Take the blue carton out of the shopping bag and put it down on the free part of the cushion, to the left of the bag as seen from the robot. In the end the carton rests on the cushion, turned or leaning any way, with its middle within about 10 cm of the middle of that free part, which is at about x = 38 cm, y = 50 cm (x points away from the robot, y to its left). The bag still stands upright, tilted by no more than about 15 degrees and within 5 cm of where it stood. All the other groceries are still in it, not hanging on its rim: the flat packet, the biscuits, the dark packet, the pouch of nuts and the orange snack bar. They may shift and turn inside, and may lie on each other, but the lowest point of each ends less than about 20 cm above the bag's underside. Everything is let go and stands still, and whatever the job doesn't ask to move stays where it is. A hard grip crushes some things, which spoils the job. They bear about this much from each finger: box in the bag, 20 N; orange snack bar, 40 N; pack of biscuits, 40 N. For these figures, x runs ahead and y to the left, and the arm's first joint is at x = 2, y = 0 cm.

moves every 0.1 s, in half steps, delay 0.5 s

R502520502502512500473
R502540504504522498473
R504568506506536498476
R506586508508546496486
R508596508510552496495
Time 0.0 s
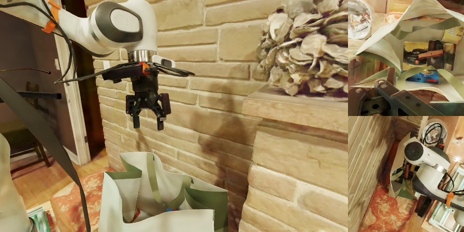C518 R483550364504598480415514550085e388467303

R508598508510556496500
R506598508510556496500
R506596510510556496500
R504596512510556496500
R504596512510558496500
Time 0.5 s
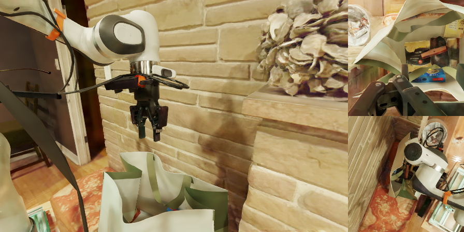C518 R483558365503598481424515563058e390467304

R504596510510558496500
R506596510508558496500
R506596510508556496500
R506596510508556496500
R506596510510556496500
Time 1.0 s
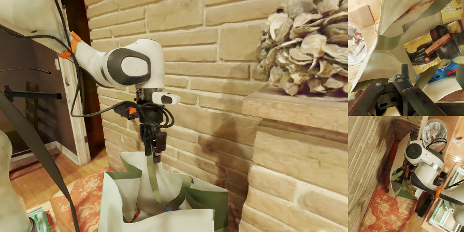C518 R484576366500599486449512585058e395465310

R506596510510556496500
R506596510510558498500
R506596510508558498500
R506596510508558498500
R506598510508556496500
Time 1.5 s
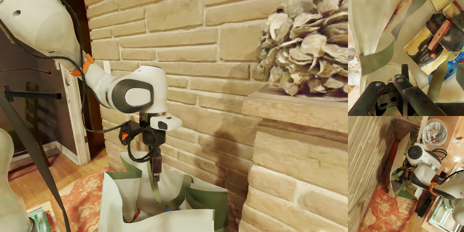C518 R485594368499600491481509598058e403464317

R506600510508556496500
R506602510508556498500
R508604512508552498500
R510606514508546498500
R510594514508538498500
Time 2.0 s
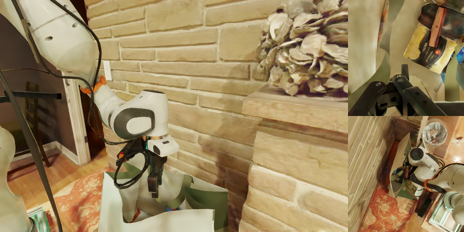C518 R486609370499600496512504599058e414465324

R514594516506528500500
R520594522506520500500
R522586524504514500500
R524590530504510500500
R524594534504508500500
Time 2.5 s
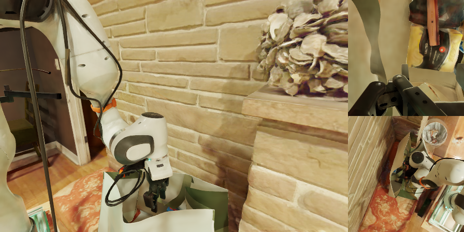C518 R487628372502600501544498590058e431470335

R524586534504506498500
R530584544504506498500
R536580554506504498500
R532562550504504498500
R538554560504504498500
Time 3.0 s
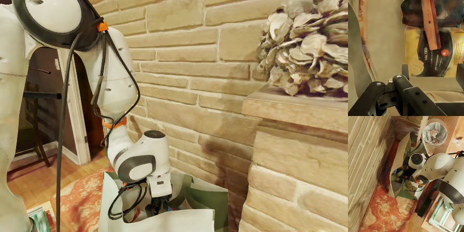C518 R489643374503600504552495586058e445480343

R544548566504504498500
R536534556504504498500
R540534562504506498500
R542536566504506500500
R532530554
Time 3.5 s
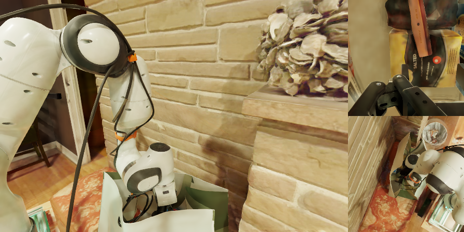C518 R494656381504600506552493585058e456491351

R534534558
R532536554
R528530546498504504500
R528528546498504504500
R524526540496504504500
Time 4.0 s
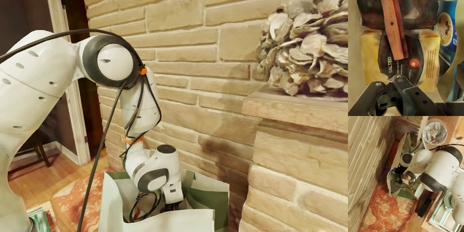C518 R502661391507599509552489585058e460499356

R522526536496504504500
R520524532496504504500
R516520522496504504500
R514518516496504504500
R512516514496504504500
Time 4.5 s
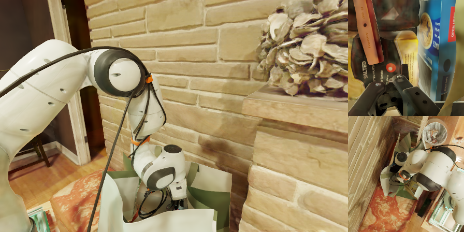C518 R507666399507599510552488585058e462505359

R512514514496504504500
R512514516496504504500
R512514516496504504500
R510514514496504502500
R508512510496504502500
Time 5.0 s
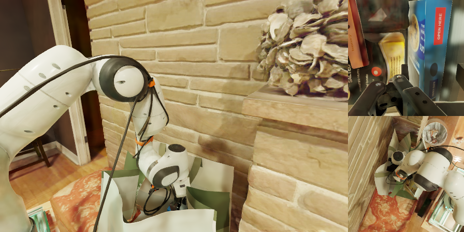C518 R510668404506599509552489585058e462508362

R504512506496504502500
R502510502496504502500
R500508500496504504500
R500508500496504504500
R500506500496504504500
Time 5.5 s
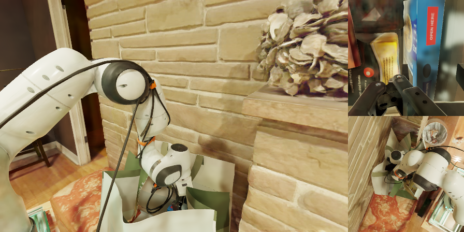C518 R512669407506599509552489585058e463510363

R500506502
R500504502
hold
hold
hold
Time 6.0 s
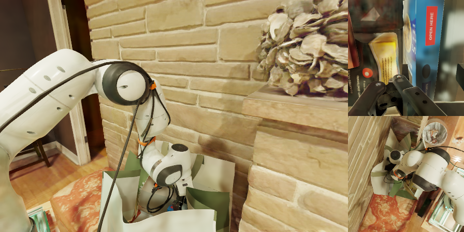C518 R512670407505600508552491585058e463511364

hold
hold
hold
R506508496
R512518492498498500500
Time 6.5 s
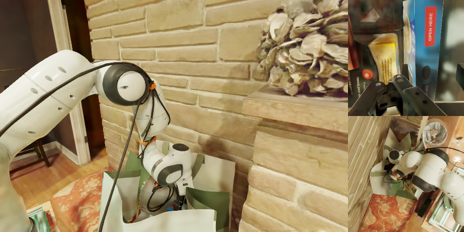C518 R512670407504600507554492584058e462512365

R516532488
R520542486498496500500
R516548488
R512548492500494500500
R510538496500494500500
R510530500502494500500
R510524500502494500500
R510520500504494498500
R508520500504494498500
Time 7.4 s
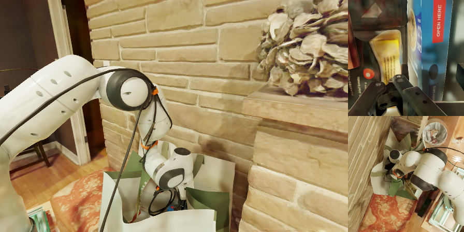C518 R514676405504600505554494584058e464516366

R508520500504494498500
R510522500504494498500
R512518502504494498500
R512510502504494496475
R512504502504494496475
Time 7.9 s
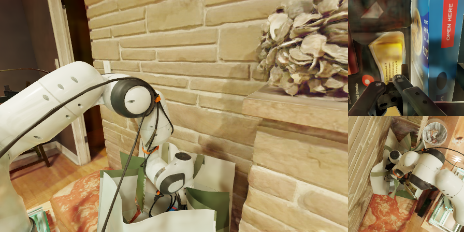C518 R514681404503600504554495584058e465521367

R512500502506494496478
R510500502504494496487
R510500502504494498500
R508500500504496498500
R506500500
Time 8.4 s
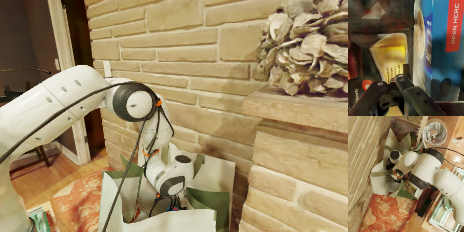C518 R513684404502600503554496584050e466523367

R504500502
hold
hold
hold
hold
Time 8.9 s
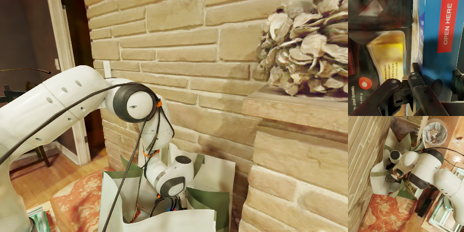C518 R514684404503600504552495585032e466524367

hold
hold
hold
hold
hold
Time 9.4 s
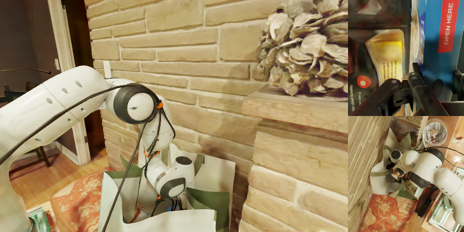C518 R515684404503600505552494585032e467524366

R508492496
R518484492
R526476486
R534468482
R534456480
R530446480
R520430484
R512416486
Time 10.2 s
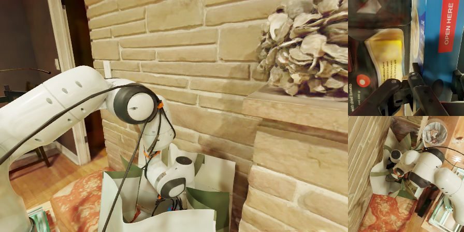C518 R516684404504600506551493586032e467524365

R498398488
R486382486
R476356484498498506500
R466334480496498506500
R464366478496498506500
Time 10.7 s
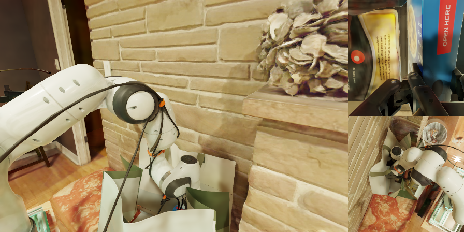C518 R522680402506600507552491585032e468521362

R450360474496498506500
R438356470496498506500
R426346466496496506500
R432376470496496506500
R426368466496496506500
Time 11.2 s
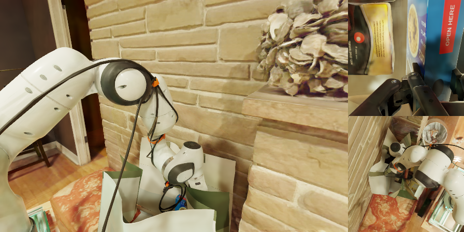C518 R525662402506600507552491585032e464508359

R422362464496496506500
R418350462496496506500
R430380466496498504500
R426372464496498504500
R422368462496498504500
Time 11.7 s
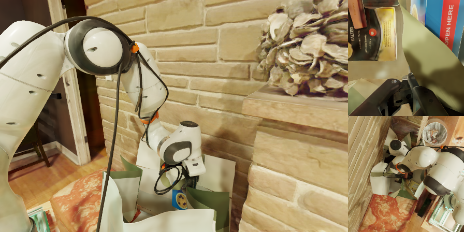C518 R521641401506600507551491586032e454491352

R420354462496498504500
R418340464
R430376466
R432374472498502504500
R432374478
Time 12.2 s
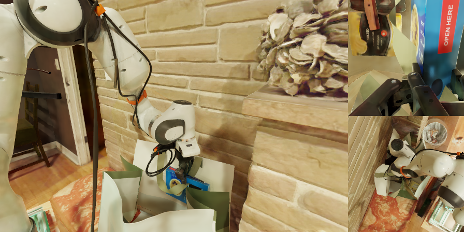C518 R514620399505600507549491587032e440477344

R432362484
R432350488498502504500
R438360490
R444376492
R454420492
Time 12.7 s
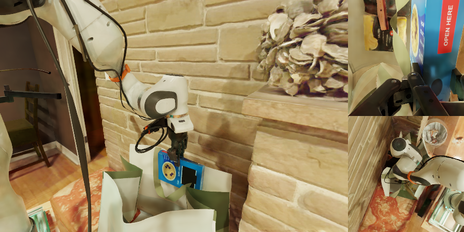C518 R506596397505600507546492588032e423468332

R464458492
R470484492498502506500
R474498494498502506500
R476500494498502506500
R480498496
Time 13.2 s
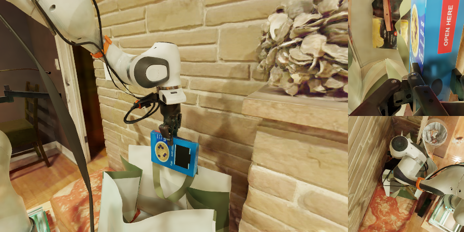C518 R500575397505600506546492589032e410464323

R486496496
R490494496
R496494496
R498496496
hold
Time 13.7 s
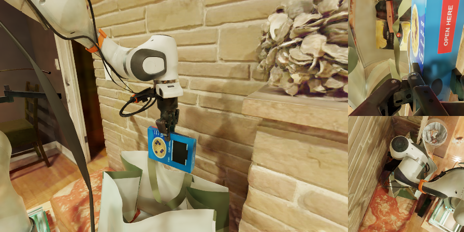C518 R497570397504600505546493589032e407464321

hold
R498502502
R498502502
hold
hold
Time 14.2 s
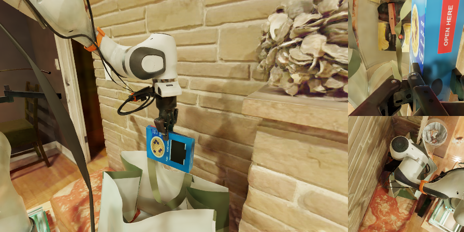C518 R496569396503600505547494588032e407464320

hold
R486498518502494500500
R472494532502490498500
R454492552504482498500
R440490566504476498500
R438490568504476498500
R436492572504474498500
R436494572506472498500
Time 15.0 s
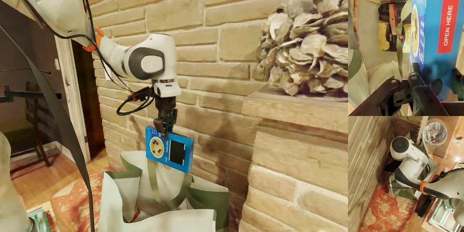C518 R495569396503600505546494588032e406464320

R434496574506472500500
R452498556506478500500
R454500558506478500500
R454502564508476500500
R446502574508472500500
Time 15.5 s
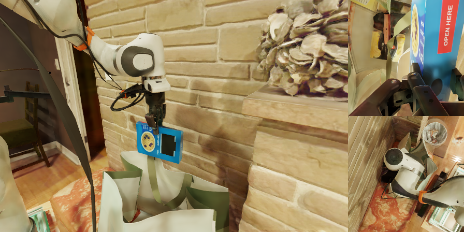C518 R484567407504600507534493594032e405464319

R458504564508478500500
R456506568506476500500
R454508574506476500500
R448510584508472500500
R460510574506478502500
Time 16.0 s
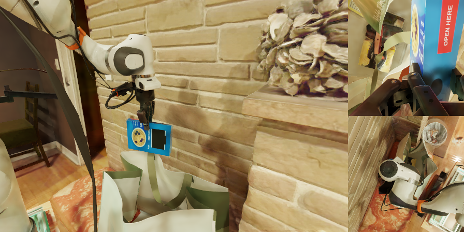C518 R474567416502600509523491597032e404464320

R458514576506476502500
R456518580506476502500
R450520590506472502500
R460518578506478504500
R460534574506476504500
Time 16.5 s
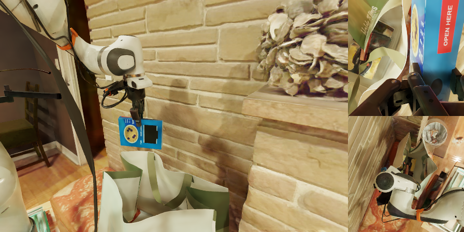C518 R462567427502599512507488599032e403464321

R462548572506474504500
R456562574504472502500
R466554564504478502500
R468564558502480502500
R472572554502478502500
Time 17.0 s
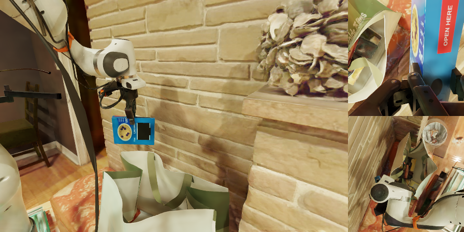C518 R452568437500599515494485599032e405464325

R472584552502476502500
R480572544502480502500
R478578542502480500500
R476584542502480500500
R472592544504476498500
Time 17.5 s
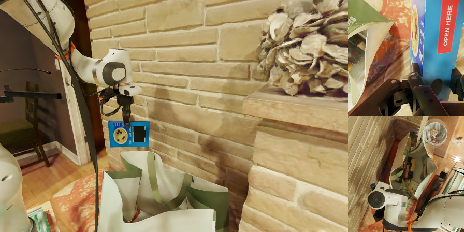C518 R445577444498599516482484597032e408465331

R478578536502480498500
R478582534502480498500
R476584534502480498500
R472592538502478496500
R476576534502480498500
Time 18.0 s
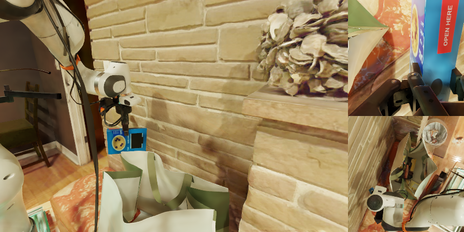C518 R440589449495599516472483595032e413467340

R470580534500482498500
R468582538500484498500
R462588542500484496500
R470574540500490498500
R466578540498494498500
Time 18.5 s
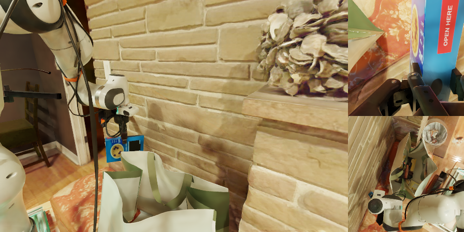C518 R435601452494599516464483592032e416470348

R464580540
R458588540498496496500
R464574536
R460578536498498496500
R460580536498500496500
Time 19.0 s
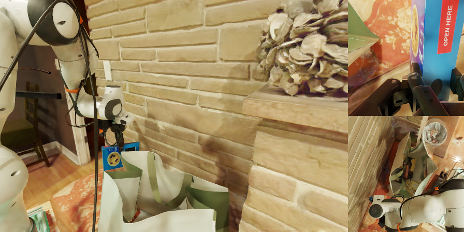C518 R427615455494599514454485588032e420476358

R454588538496500494500
R462574534
R460578536
R458582536498500496500
R454590536498502494500
